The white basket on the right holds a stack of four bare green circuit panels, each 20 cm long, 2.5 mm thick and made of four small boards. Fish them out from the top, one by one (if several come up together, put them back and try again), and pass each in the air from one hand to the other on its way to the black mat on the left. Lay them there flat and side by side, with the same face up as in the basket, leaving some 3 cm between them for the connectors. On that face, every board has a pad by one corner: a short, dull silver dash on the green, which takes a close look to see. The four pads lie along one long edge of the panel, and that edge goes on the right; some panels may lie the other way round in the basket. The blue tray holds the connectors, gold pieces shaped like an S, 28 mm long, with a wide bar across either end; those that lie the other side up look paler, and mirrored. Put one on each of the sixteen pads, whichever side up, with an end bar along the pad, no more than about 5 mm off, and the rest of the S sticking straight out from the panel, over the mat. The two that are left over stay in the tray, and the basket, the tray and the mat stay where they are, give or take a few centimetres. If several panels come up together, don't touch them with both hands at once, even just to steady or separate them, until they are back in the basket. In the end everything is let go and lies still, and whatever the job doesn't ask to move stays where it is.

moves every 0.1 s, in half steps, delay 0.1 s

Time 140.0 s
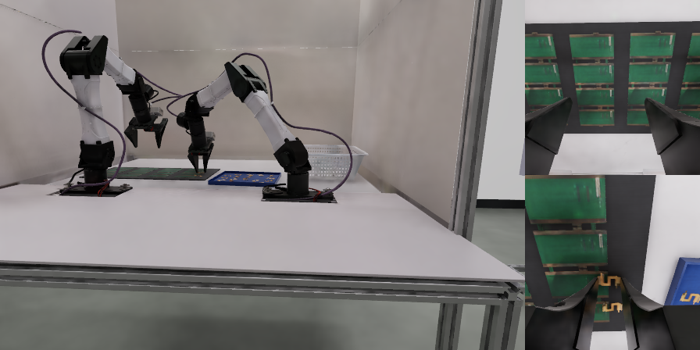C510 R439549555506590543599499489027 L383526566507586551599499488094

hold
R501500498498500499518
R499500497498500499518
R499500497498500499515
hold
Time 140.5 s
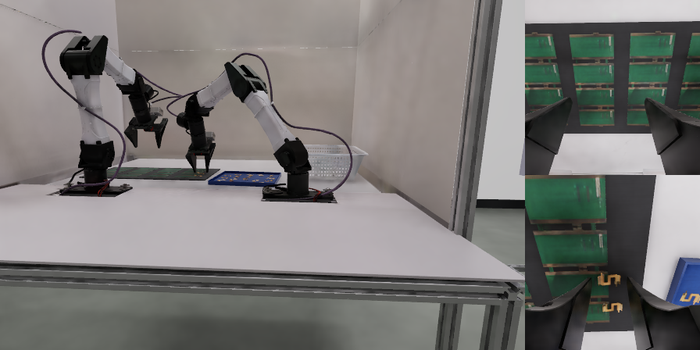C510 R439549555506590543599499489043 L383526566507586551599499488094

hold
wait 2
R501484498
R501470498
R500466500
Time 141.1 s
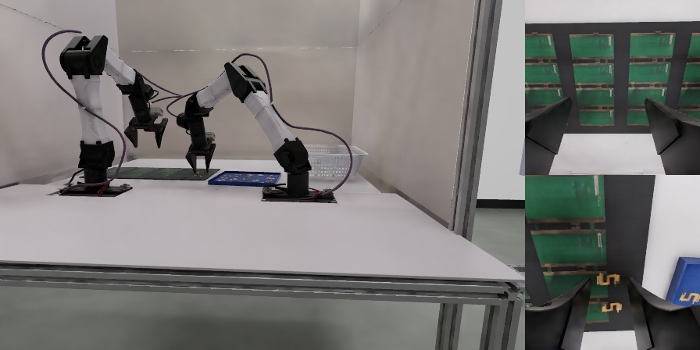C510 R439549554507591542599498489044 L383526566507586551599499488094

R497466501
R500462500
R503458499
R526456492503504503494
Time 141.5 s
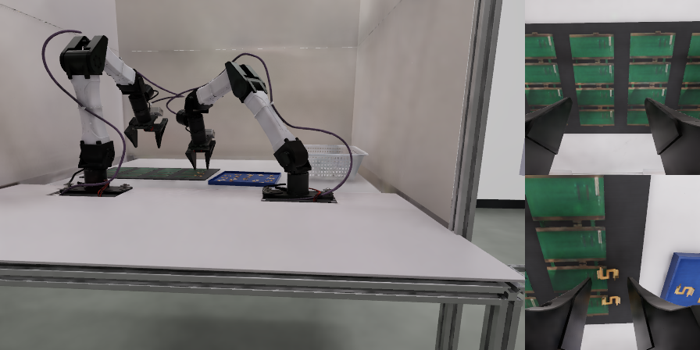C510 R439546554507591541599497489044 L383526566507586551599499488094

R548456485503508503494
R573458475503510503493
R585452477506514506500
R583454483509516510500
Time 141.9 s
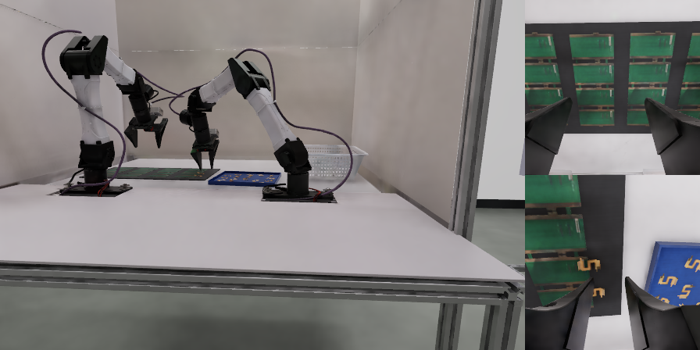C510 R446545550511592538599493488037 L383526566507586551599499488094

R579462486511518510500
R576470484511518510500
R576474484511518510500
R577476485511518510500
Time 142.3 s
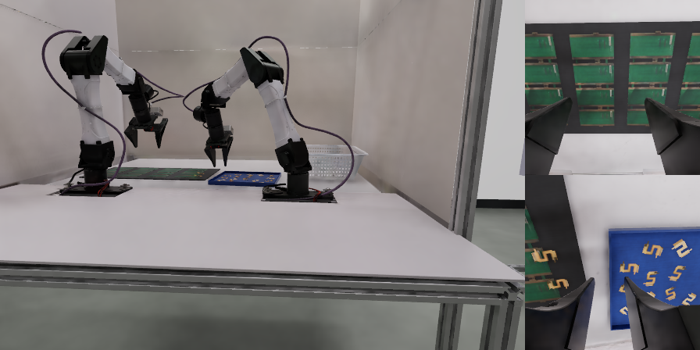C510 R460542544514592537598492482036 L383526566507586551599499488094

R579476486513518511500
R577478485513518511500
R580482484511518510500
R580484484512518508500
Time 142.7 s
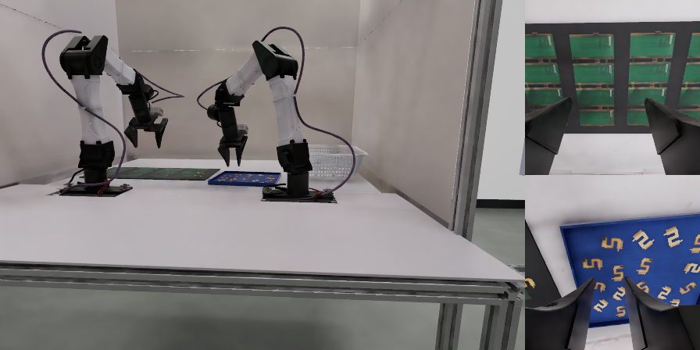C510 R474541540516592537597493475036 L383526566507586551599499488094

R578488483510516508500
R579492479510516508500
R579494479508514507500
R579498479509514505500
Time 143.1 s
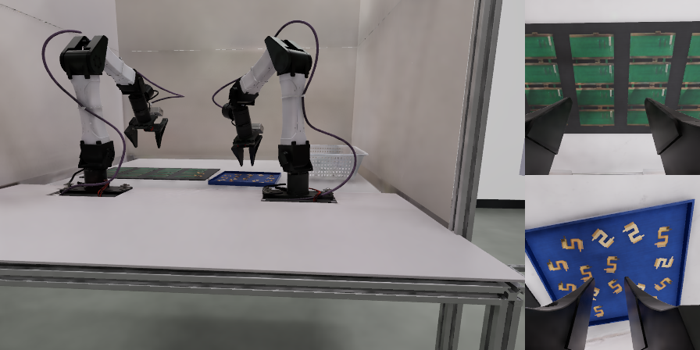C510 R487540535518591537594495467036 L383526566507586551599499488094

R571504480509510505500
R558510485507508505500
R547514487507506505500
R538512494507504505500
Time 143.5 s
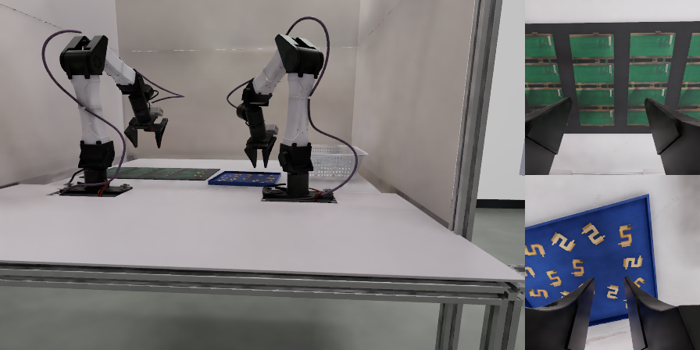C510 R498541531520591535592495460036 L383526566507586551599499488094

R531510496507502505500
R521504501509502505500
R516504503509500503500
R512506502509500503500
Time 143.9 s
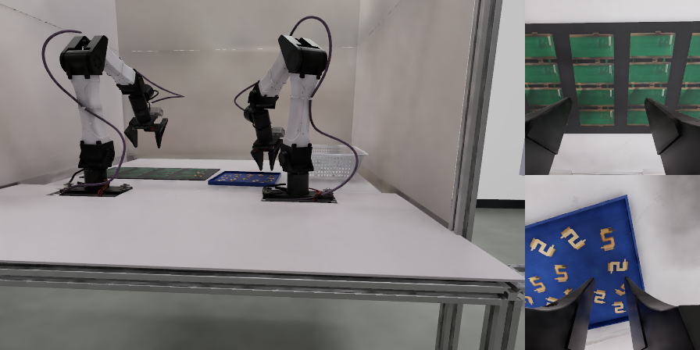C510 R503543529521591535591496458036 L383526566507586551599499488094

R515508501508502503500
R516508502508502503500
R516506502508502503500
R512504502509502505500
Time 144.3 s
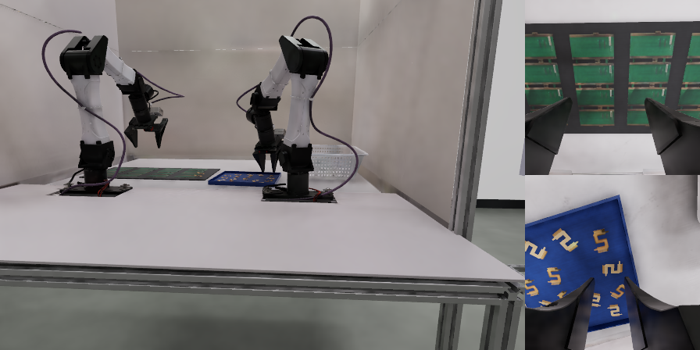C510 R505545528521591535590495458036 L383526566507586551599499488094

R507502505509502505500
R504500506509500505500
R502498507508500503500
R502498505508500503500
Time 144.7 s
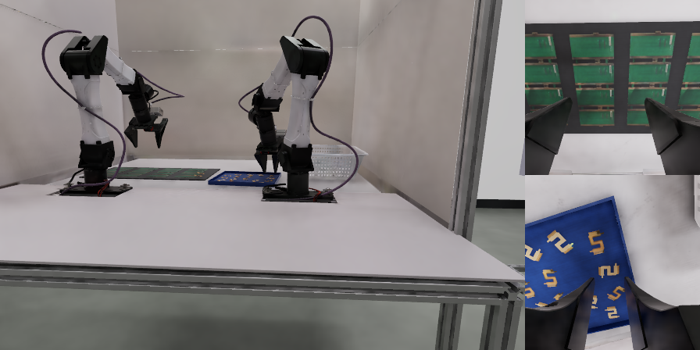C510 R506546528521591535590496457036 L383526566507586551599499488094

R502498505508500503500
R502498505508500503500
R502498505506500502500
R501498504
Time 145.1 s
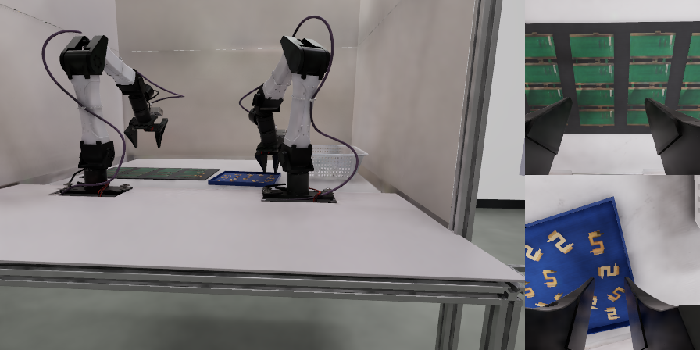C510 R506545528520591537590497457036 L383526566507586551599499488094

R499500504
hold
hold
hold
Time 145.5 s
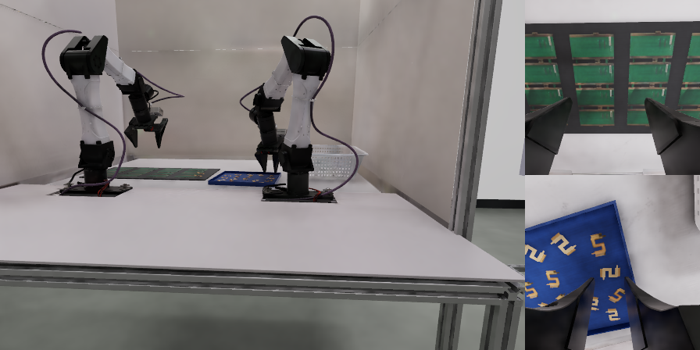C510 R506545529519590538590499457036 L383526566507586551599499488094

hold
R501504498
R501506498
R500514500
R500518500
R497516501
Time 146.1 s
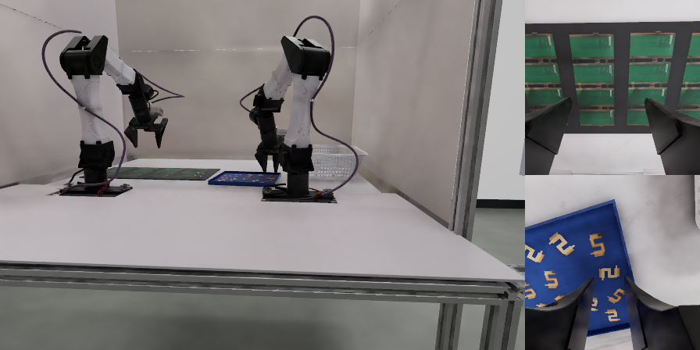C510 R506546529519590538590499457036 L383526566507586551599499488094

R497518501
R497518503500502500500
R497518503
R497516503
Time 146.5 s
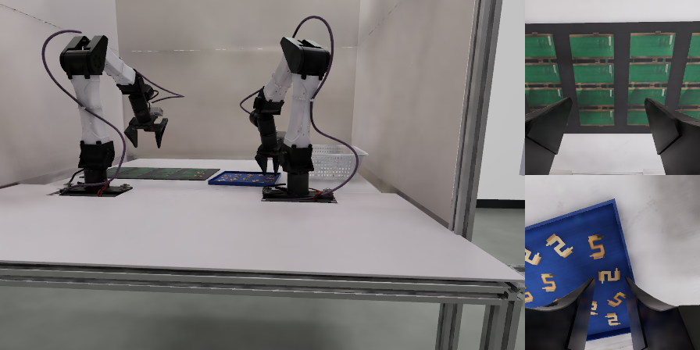C510 R506548529519590538590499457036 L383526566507586551599499488094

R497514503
R497510503
R497508501
R497506501
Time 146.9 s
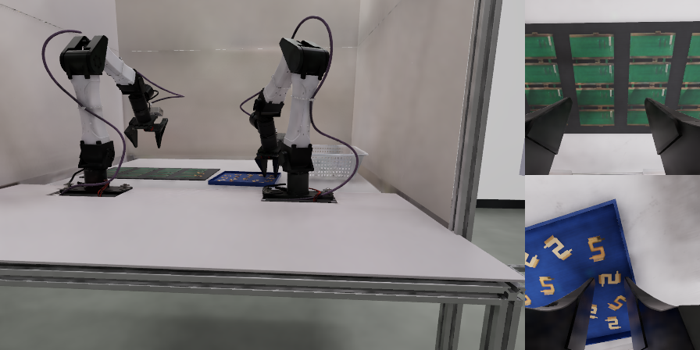C510 R506549529519590539590499457036 L383526566507586551599499488094

R498506499
R498506499
R498506499
hold
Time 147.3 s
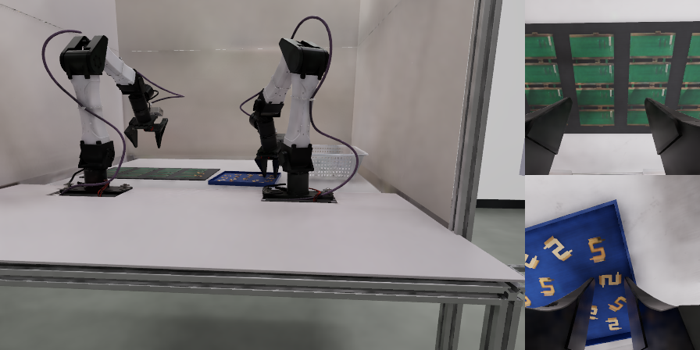C510 R506550529519590538590499457036 L383526566507586551599499488094

hold
hold
hold
hold
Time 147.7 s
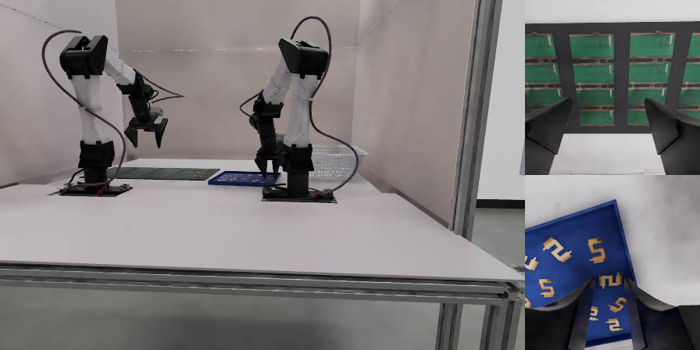C510 R506550529519590538590499456036 L383526566507586551599499488094

hold
R502500501500500500494
R502500501500500500494
R502500501501500498488
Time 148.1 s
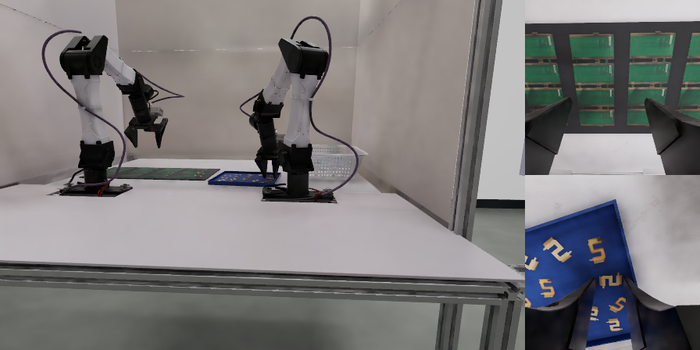C510 R506550529519590538590499456033 L383526566507586551599499488094

R500500500501500498488
R500500500500500500488
R502500501500500500488
R502500501501500498494
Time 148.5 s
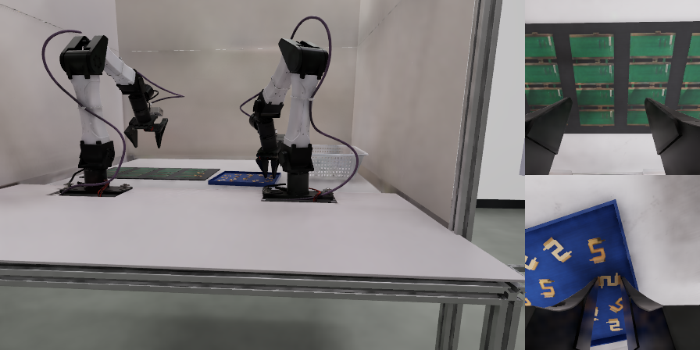C510 R506550529519590538590499456027 L383526566507586551599499488094

R500500500500500500494
R500486500500500500494
R502472501500500500504
R502466501
R500460500
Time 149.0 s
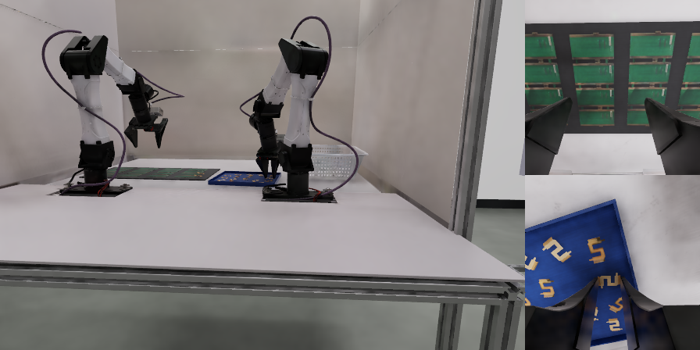C510 R506550529520591537590498456027 L383526566507586551599499488094

R499450504
R498444506
R483442513502498501500
R467444520502496501500
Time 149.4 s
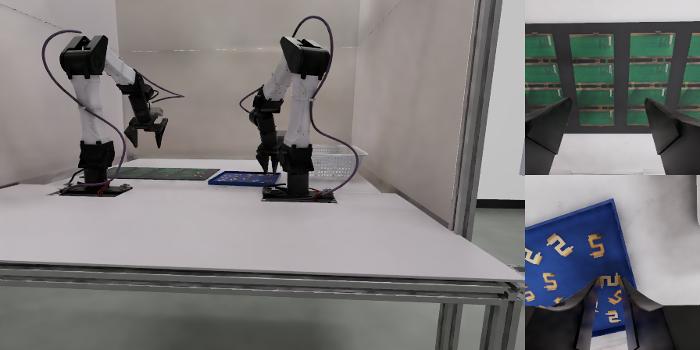C510 R506546529520591537590498456027 L383526566507586551599499488094

R446456532500492500500
R432474537499490497500
R428484540497490497500
R425486544501490498500
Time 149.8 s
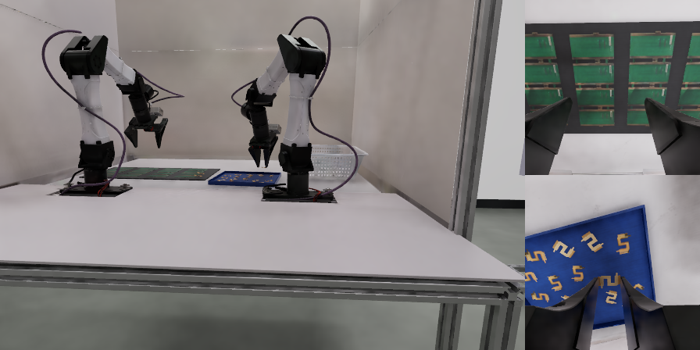C510 R498541534518591538592499461027 L383526566507586551599499488094

R423482549502492501500
R423480551502492501500
R444482538
R445484536502494501500
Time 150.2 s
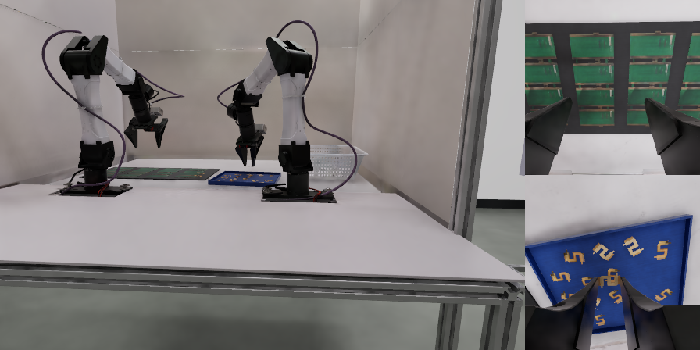C510 R485541541515591539594499467027 L383526566507586551599499488094

R443486535501494498500
R425484545501490498500
R441486534501492498500
R444488531500492500500
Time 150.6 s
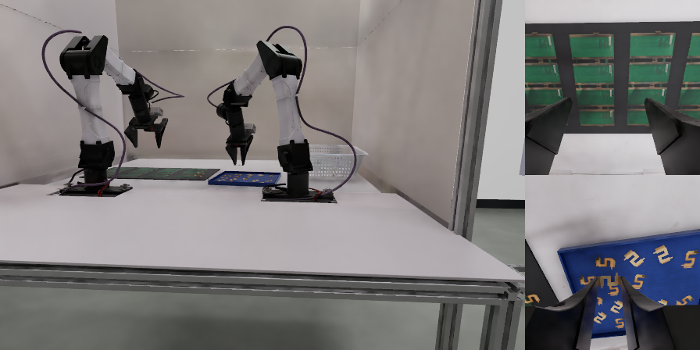C510 R475541547513591540596499471027 L383526566507586551599499488094

R446486532501492498500
R429486545500490500500
R441488534500492500500
R443492529499490497500
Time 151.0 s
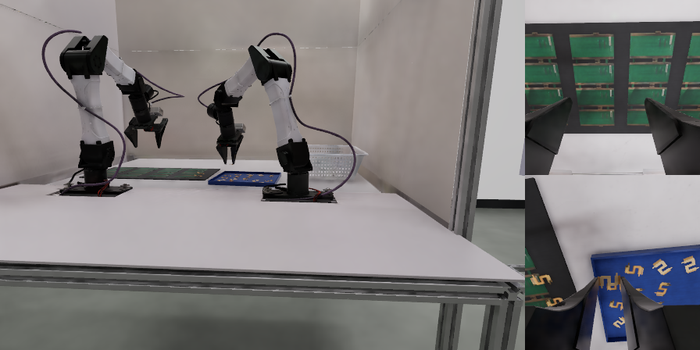C510 R465541554511590541597500475027 L383526566507586551599499488094

R445492529499490497500
R427490540499486497500
R445492529499488497500
R452498523497488497500
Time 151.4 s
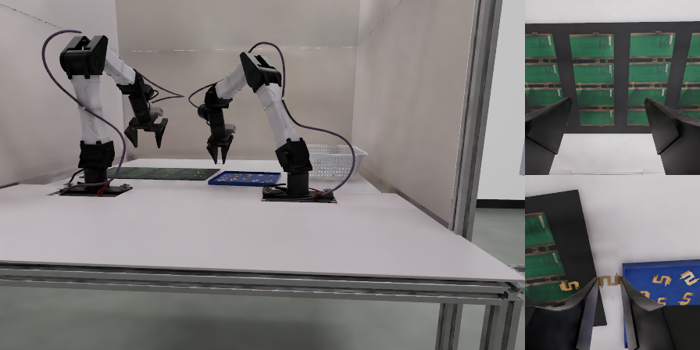C510 R455542560509590542598500479027 L383526566507586551599499488094

R462500516497490497500
R458498523497488497500
R457502519497488497500
R466500511497488497500
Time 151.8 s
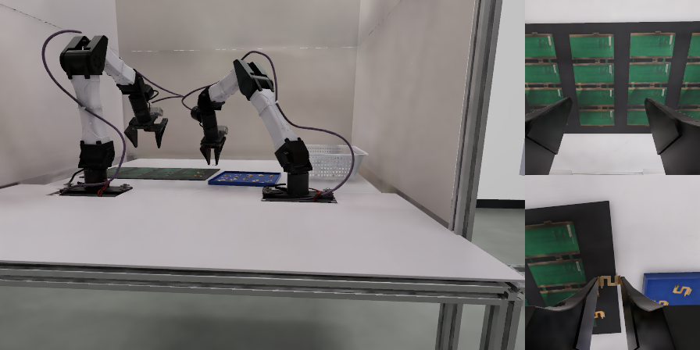C510 R448543564508590543598500482027 L383526566507586551599499488094

R477496505497490497500
R484494503497492497500
R483492505498492499500
R483494507498492499500
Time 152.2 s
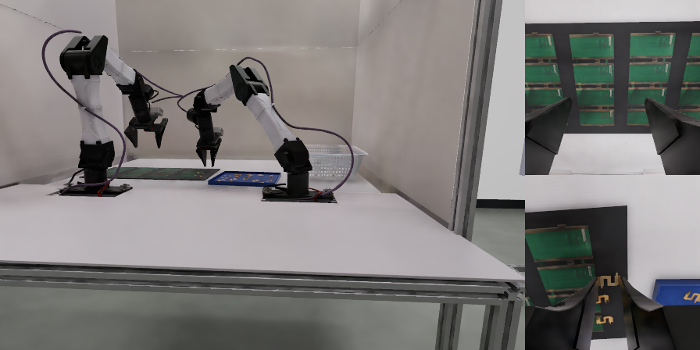C510 R444545566508590542599499484027 L383526566507586551599499488094

R483496505498492499500
R482496504498492499500
R480496502498492499500
R485494499498494499500
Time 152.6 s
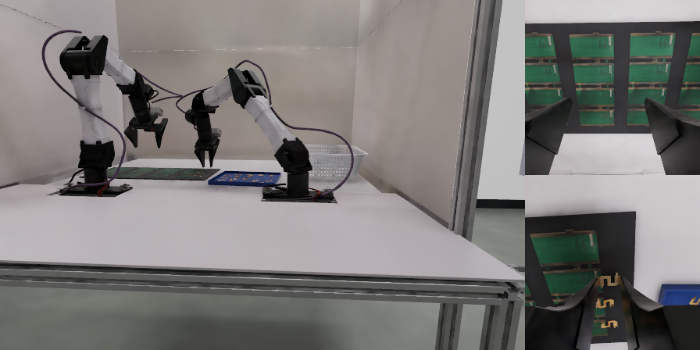C510 R442546568507590543599499485027 L383526566507586551599499488094

R490492499498494499500
R495490496498494499500
R496488499
R496486499
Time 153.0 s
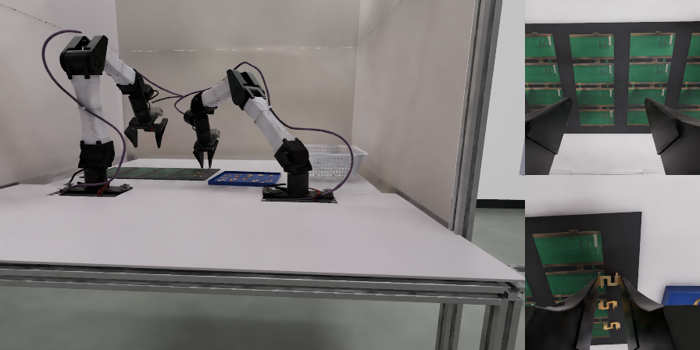C510 R441547568507590543599499486027 L383526566507586551599499488094

R496488499
R496488499
R497494497
R498498495
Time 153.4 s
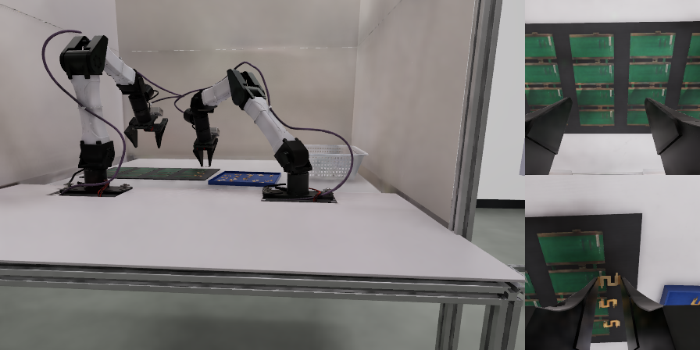C510 R441545568507590543599499487027 L383526566507586551599499488094

R498502495
R497502497
R497502497
hold
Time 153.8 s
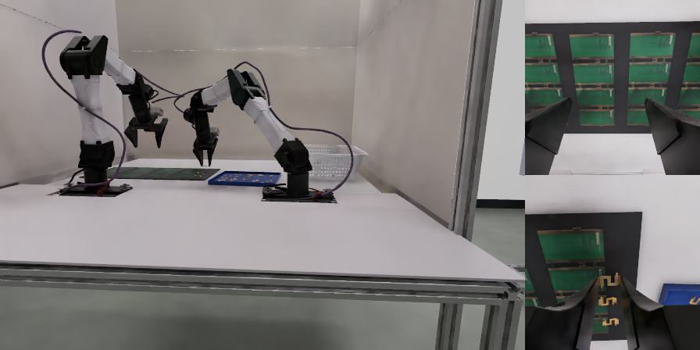C510 R441545568507590542599498488027 L383526566507586551599499488094

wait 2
R500504500
R500506500
R498512499
R498518499
R498518499
R498524499
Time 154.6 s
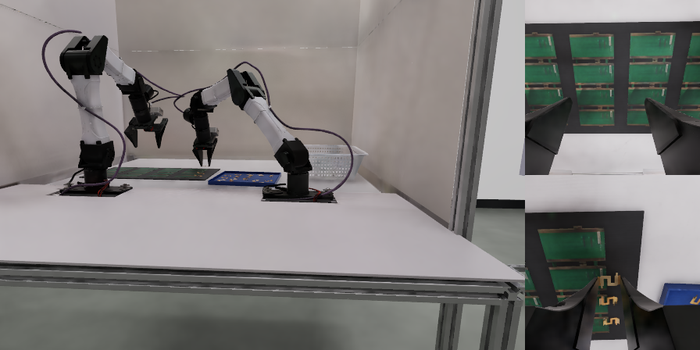C510 R441545567506590542599499489027 L383526566507586551599499488094

R498528499
R498526499
R498524499
R498520499
